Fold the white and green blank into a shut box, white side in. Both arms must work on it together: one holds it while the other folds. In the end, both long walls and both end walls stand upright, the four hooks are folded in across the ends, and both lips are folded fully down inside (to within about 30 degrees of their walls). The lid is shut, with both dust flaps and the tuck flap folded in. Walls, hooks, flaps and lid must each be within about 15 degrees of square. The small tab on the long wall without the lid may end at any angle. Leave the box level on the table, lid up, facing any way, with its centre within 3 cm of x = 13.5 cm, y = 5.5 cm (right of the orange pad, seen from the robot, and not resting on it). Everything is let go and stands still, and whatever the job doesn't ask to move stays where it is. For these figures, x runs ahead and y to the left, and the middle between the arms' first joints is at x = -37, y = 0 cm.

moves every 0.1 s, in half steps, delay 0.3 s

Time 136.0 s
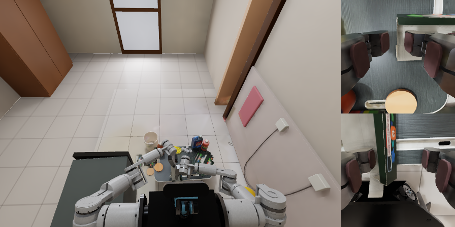C549 R541883370503600500600497499101e612766335 L526874400525597500499500400037e442755342

R502494501e504492510 L477490488e485524485
R500492500e505492509 L478492486499498502500
R501492503 L477490488
R500496500 L483492493
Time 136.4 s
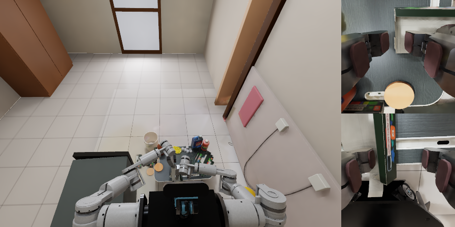C549 R542882370503600499600497498101e612766336 L521871398523597500499501400040e437759341

R499498506 L483496488499500502500
R501498513 L482498481498498504505
R500498515 L483498480499498502506e491524481
R499498517 L481498479e488528477
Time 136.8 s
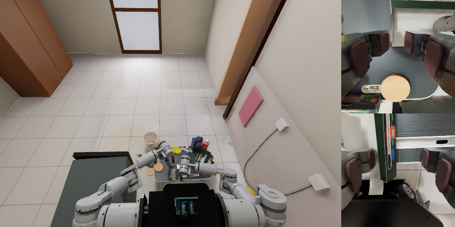C549 R542881370503600500600497499101e613765337 L517870396522598500500500400040e434762339

R499498517 L481498479499500502500
R500498515 L480498481
R501498513 L487498486
R499500513 L493502480
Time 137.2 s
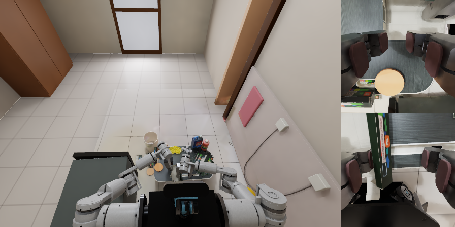C549 R544881374504600500600496498101e612764338 L513869391520598500501500400045e431766336

R500500515 L499504476
R500498515 L502506470e503524473
R500498515500498500500 L501504472e505524472
R500498515 L502504470
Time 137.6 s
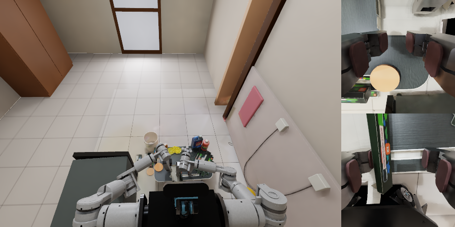C549 R544881377504600500600496498101e611763339 L511869387520598500501500400046e429769333

R500498515 L504504471
R499498513 L501504477
R499498513 L509508484
R500498515 L516512487
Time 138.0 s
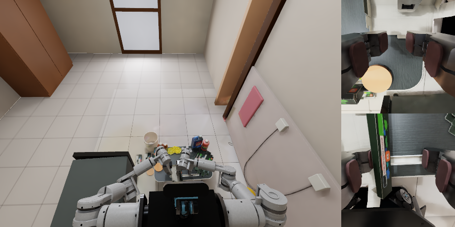C549 R544881380504600500600496499101e610761340 L511870381520598500501500400046e429773329

R500498515 L515512489e520510483
R499500513 L517510490e523510482
R500500511 L518510488
R501498509e501490509 L513508490
